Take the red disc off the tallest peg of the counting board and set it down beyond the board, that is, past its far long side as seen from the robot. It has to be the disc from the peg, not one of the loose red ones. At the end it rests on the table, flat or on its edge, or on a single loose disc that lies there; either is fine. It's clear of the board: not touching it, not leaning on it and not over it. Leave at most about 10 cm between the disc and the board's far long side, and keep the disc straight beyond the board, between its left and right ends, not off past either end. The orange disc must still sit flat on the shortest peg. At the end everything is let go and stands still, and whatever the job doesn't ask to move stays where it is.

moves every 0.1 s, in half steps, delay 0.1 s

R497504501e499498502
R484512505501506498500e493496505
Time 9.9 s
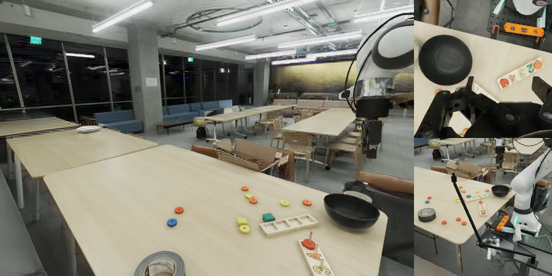C514 R616557386498599483447485416084e667480288

R467526510505514496500e485490510
R447542514507522495500e476486519
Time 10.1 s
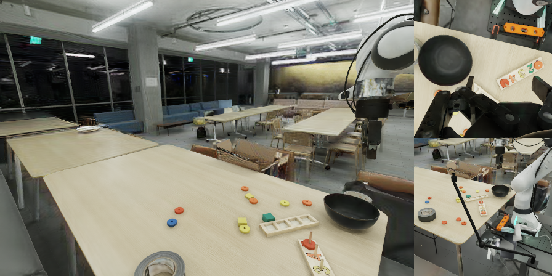C514 R616558386499599483446485417084e667480289

R425560516509530491500e467480527
R413576514509536491500e458476534
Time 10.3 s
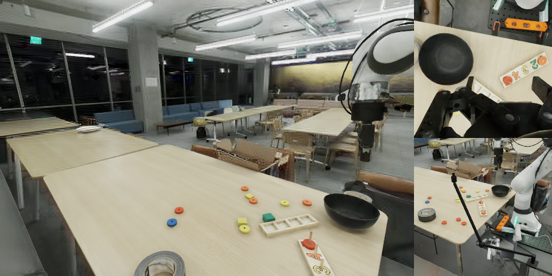C514 R611561387500599486440488421084e665479290

R403590511509542491500e450474541
R400600504511546492500e444472544
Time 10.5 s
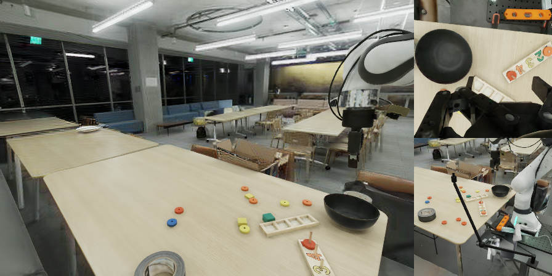C514 R606566388500599488435491425084e663478292

R401608498510550494500e441474545
R403612490510552494500e440476547
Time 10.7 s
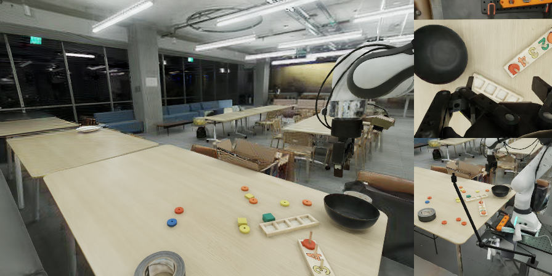C514 R597575388502600492424496435084e658475295

R409612482511554497500e440480547
R418610475510552499500e441482545
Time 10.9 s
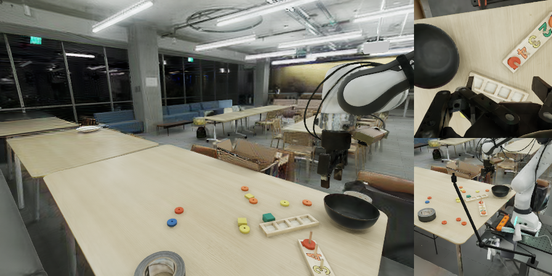C514 R590584387502600494416499445084e654474299

R428604470509550500500e446486541
R439596466508548502500e449488538
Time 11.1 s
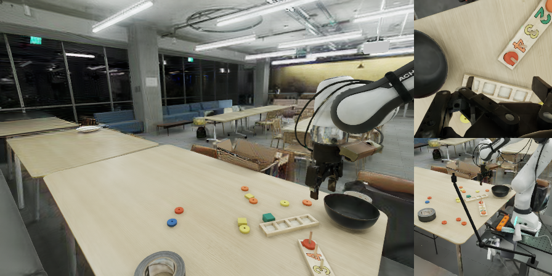C514 R586590386502600496412500453084e650473301

R449584465505544503500e454492534
R458570468504538505500e460494528
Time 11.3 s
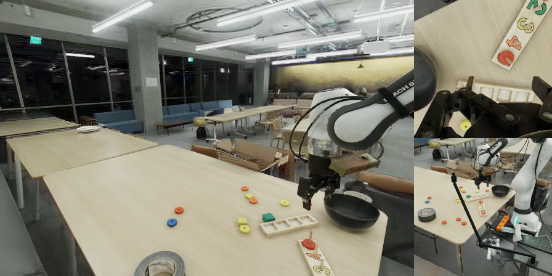C514 R581599383502600498406501466084e646472305

R467554473503530504500e470496522
R478536481503522504500e479498514
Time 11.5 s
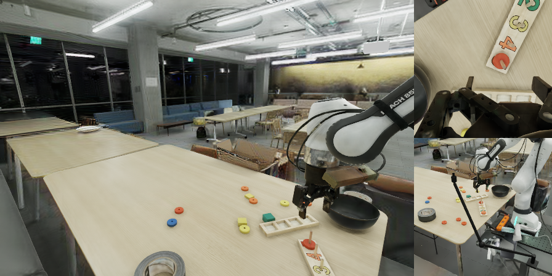C514 R578603380501600499403501474084e643471306

R485520490501514503500e489498508
R489508494501508503500
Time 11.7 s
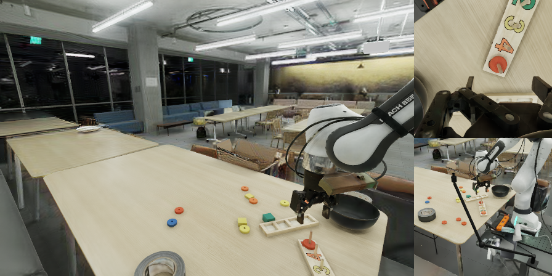C514 R578605379501600499403501477084e642471307

R492502498
R494500499
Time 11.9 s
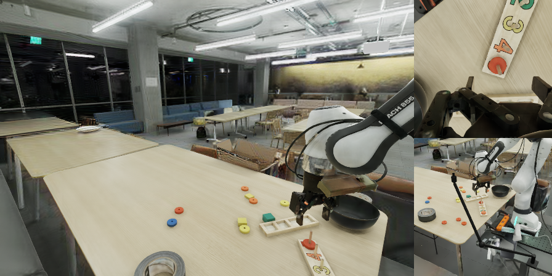C514 R577606379501600499402501479084e641471308

R495500497
R495500497
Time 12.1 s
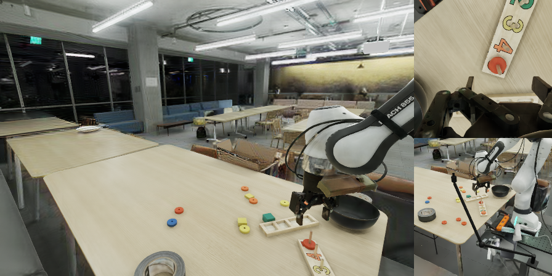C514 R577606379501600499402501479084e641471308

R495500497
R497500496
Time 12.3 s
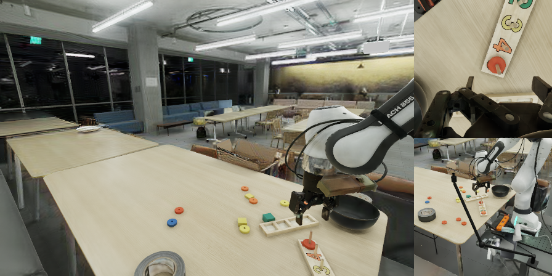C514 R577606379501600500402501480084e641471308

hold
hold
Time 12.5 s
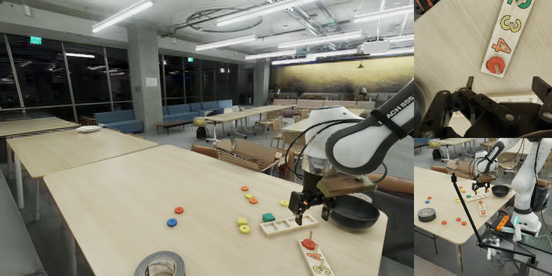C514 R577606379500600500402500480084e641471308

hold
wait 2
R500522500500500500472
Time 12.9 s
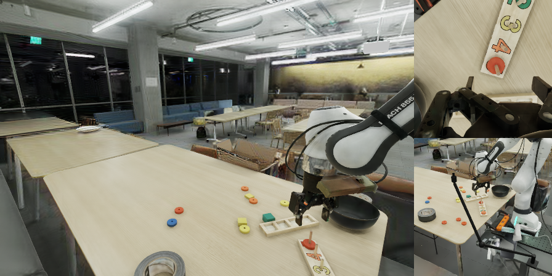C514 R577606379500600500402500480084e641471308

R502544501500500500472
R502546501500500500474
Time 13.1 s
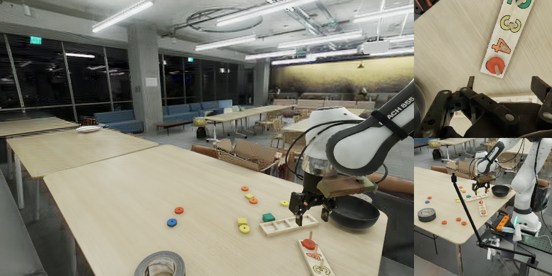C514 R576607379500600500402500480072e640471309

R502554501498500499484
R501554503498500499494
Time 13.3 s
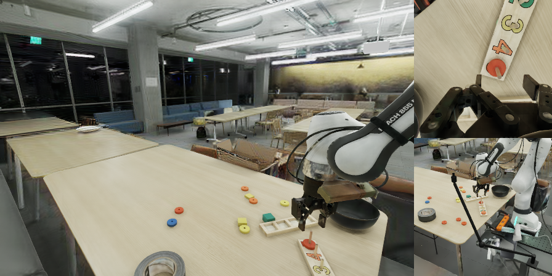C514 R577611378500600500402500480055e639471311

R500552504
R500548504
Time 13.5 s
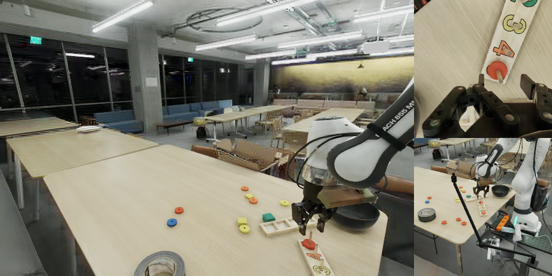C514 R577614378499600500402499480056e636471313

R500536504
R502530505
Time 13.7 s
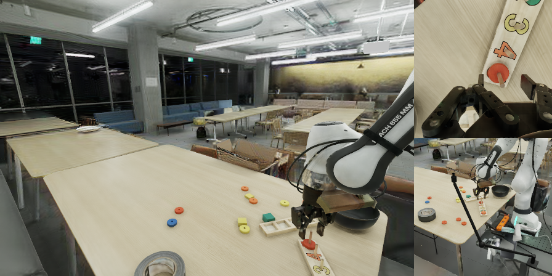C514 R577617378499600500402500480056e635471315

R502526505
R501524507
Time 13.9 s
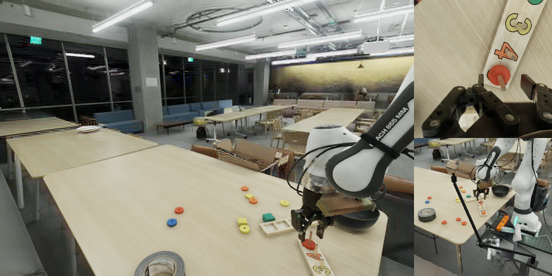C514 R577619378500600500402500480056e633471317

R502526505
R502526505
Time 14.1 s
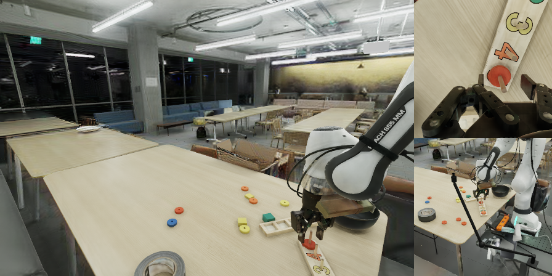C514 R577620378499600500402500480056e632471318

R502526505
R502520505
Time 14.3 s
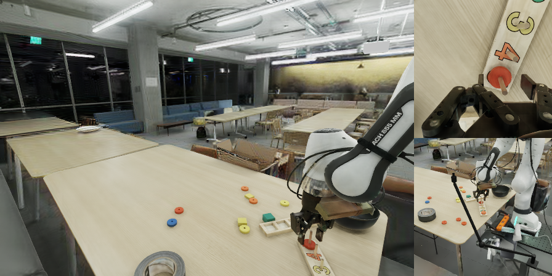C514 R577622378499600500402499480056e631472319

R502514505
R502508505
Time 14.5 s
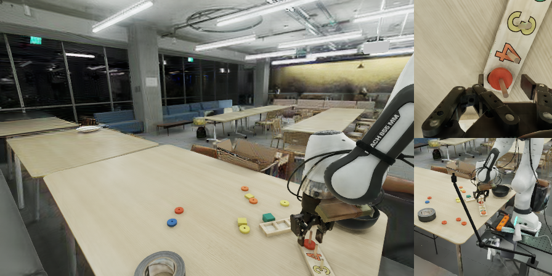C514 R577623378500600500402500480056e630472320

R502504505
R501504507
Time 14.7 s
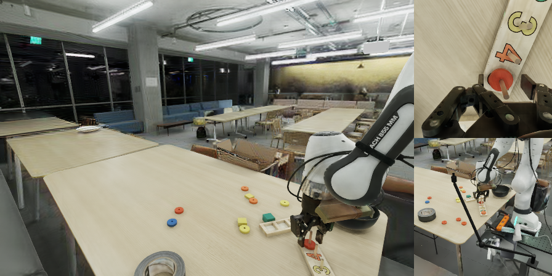C514 R577623378500600500402500480056e630472321

R501502507
R501502507
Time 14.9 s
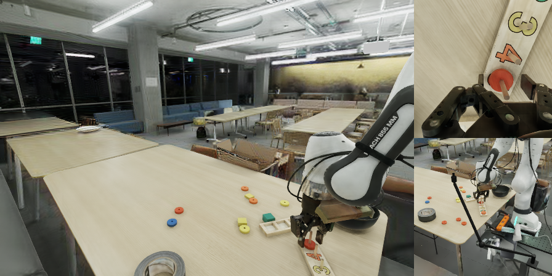C514 R577623378500600500402500480056e630472321

R501500507
R499500506
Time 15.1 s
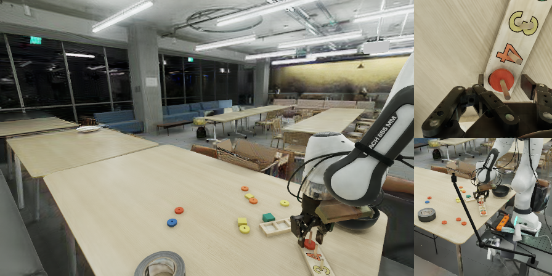C514 R577623379500600500402500480056e629472321

hold
hold
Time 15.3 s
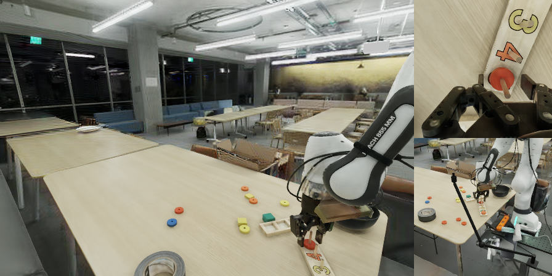C514 R577623379500600500402500480056e629472322

hold
hold
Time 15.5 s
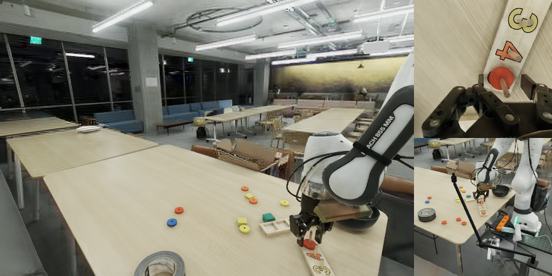C514 R577623379500600500402500480056e629472322

hold
hold
R503498499500498500468
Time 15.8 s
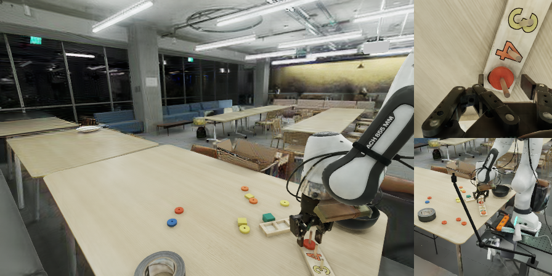C514 R577623379500600500402500480056e629472322

R503498499500498500468
R503498499500498500470
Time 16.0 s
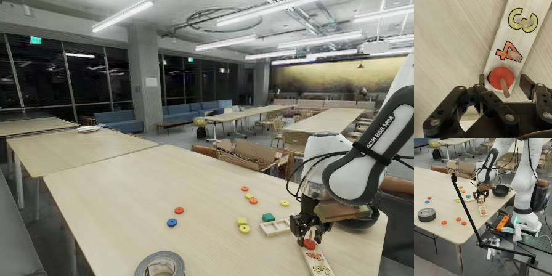C514 R577623379500600500402500480044e629472322

R503498499500500500480
R503498499500500500488
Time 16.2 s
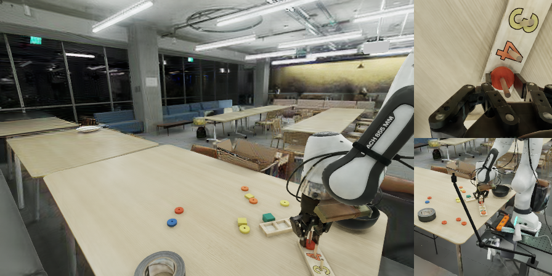C514 R577623379500600500402500480036e629472322

R503498499500500500488
R503498499500500500488
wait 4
R502490496
R502480496
R503460495
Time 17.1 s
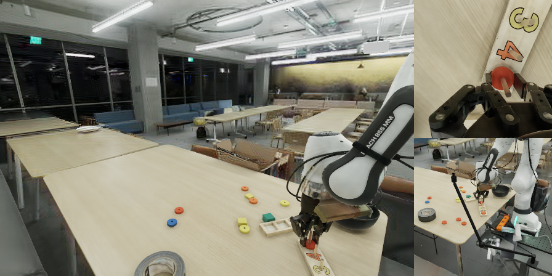C514 R577623379500600500402500480036e629472321

R504442493
R504426493
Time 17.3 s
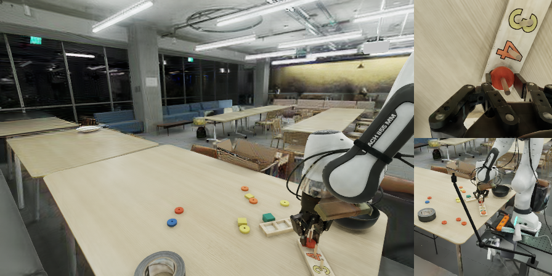C514 R577620379500600499402500480036e632471319

R503416495
R503420495
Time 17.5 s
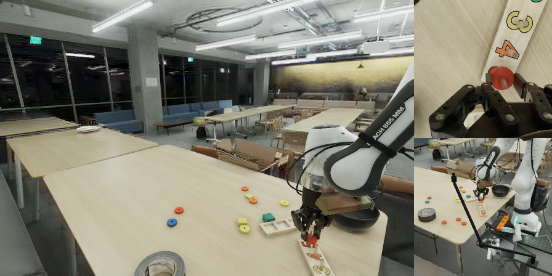C514 R577615379500600499402500480036e635471315

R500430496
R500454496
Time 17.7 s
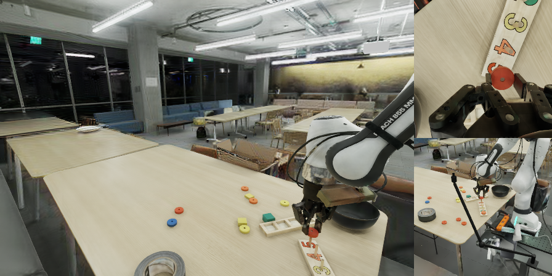C514 R577610379500600500402500480031e639471310

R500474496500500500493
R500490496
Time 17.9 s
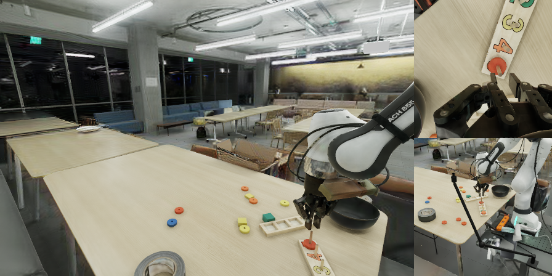C514 R577607379499600500402499480023e641471308

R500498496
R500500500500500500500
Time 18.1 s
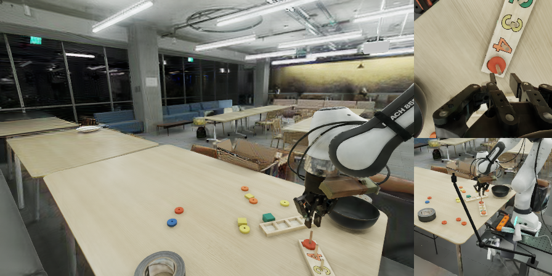C514 R577606379499600501402499480024e642471307

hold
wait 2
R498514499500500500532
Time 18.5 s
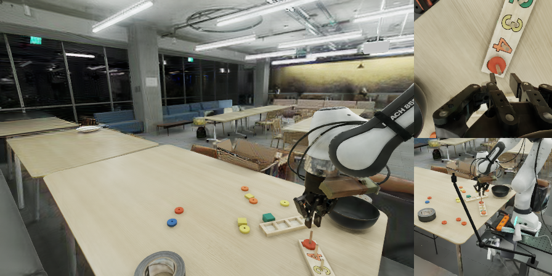C514 R577606379499600501402499480024e642471307

R497528501498500499532
R497550501498500499530
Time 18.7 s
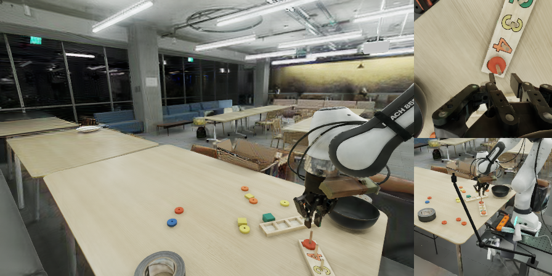C514 R578607379499600500402499480035e642471308

R495566502498500499520
R494562503500500500512
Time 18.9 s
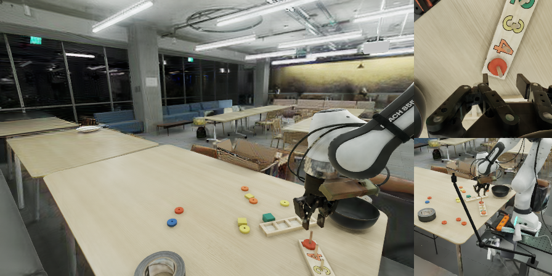C514 R578610379500600500402500480053e640471310

R494560503
R494554503
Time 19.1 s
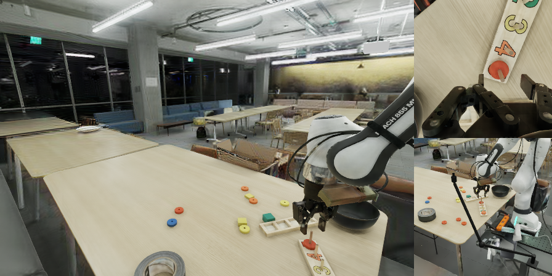C514 R578613379500600499402500480056e638471312

R494548503
R494542503
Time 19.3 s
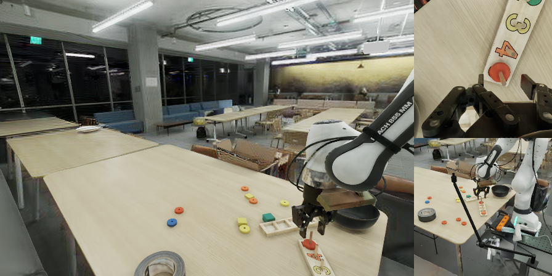C514 R578616379500600499402500480056e635471315

R494534503
R495532504
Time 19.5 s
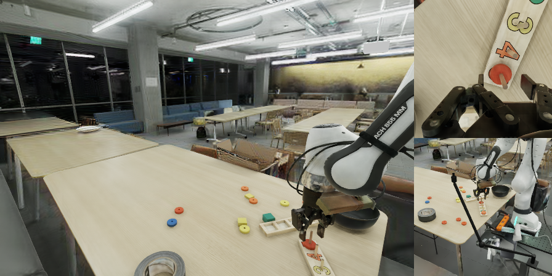C514 R578619379500600499402500480056e633471317

R495530504
R496530503
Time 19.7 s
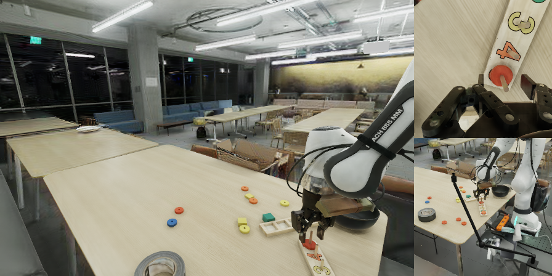C514 R577620379500600499402500480056e632471319

R496530503
R496524503
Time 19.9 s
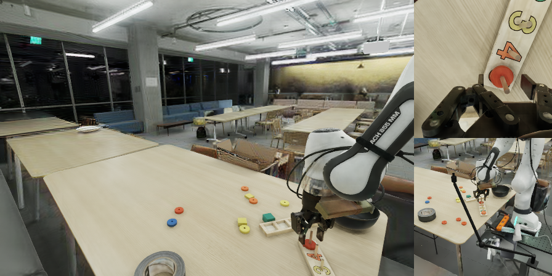C514 R577622379500600499402500480056e631472320

R496520503
R496514503
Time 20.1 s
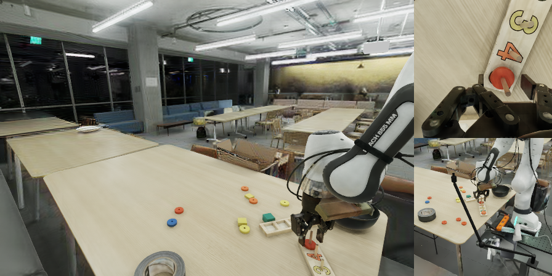C514 R577623379501600499402500480056e630472321

R496510503
R495510504
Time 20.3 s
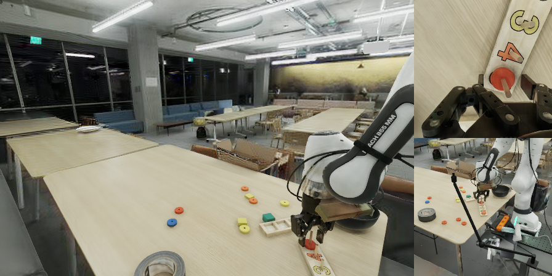C514 R578623379501600499402500480056e630472321

R495508504
R497508501
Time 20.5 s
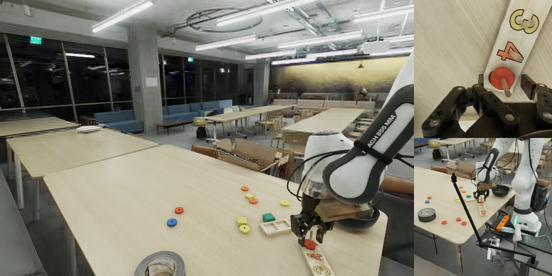C514 R577623379500600499402500480056e629472321

R498508499
R500504500
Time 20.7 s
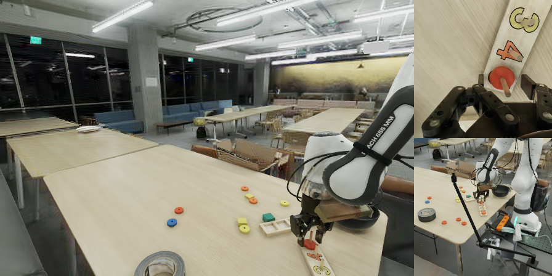C514 R577624379500600500402500480056e629472322

hold
hold
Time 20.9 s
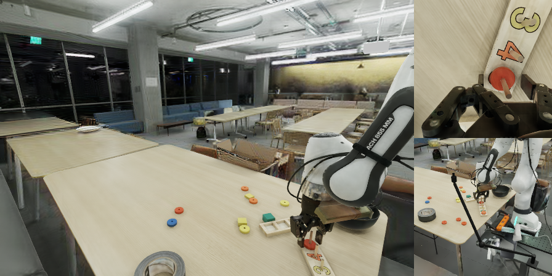C514 R577624379500600500402500480056e629472322

hold
hold
R500498500500500500468
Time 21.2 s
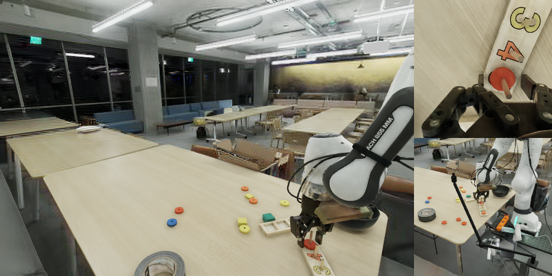C514 R577624379500600500402500480056e628472322

R500498500500500500468
R500498500500500500470
